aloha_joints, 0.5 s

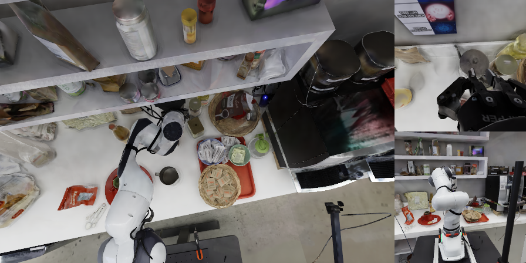R joints 22 56 -39 -79 63 152 139, 850 -101 195, 57 -2 -82, -4 -100 0, 30. Camera 456 -149 1209, 25 -4 -97, -15 -99 1
[0.388, 0.976, -0.679, -1.371, 1.091, 2.646, 2.431, 0.35]

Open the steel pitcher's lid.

[0.379, 1.011, -0.682, -1.333, 1.103, 2.643, 2.442, 0.34]
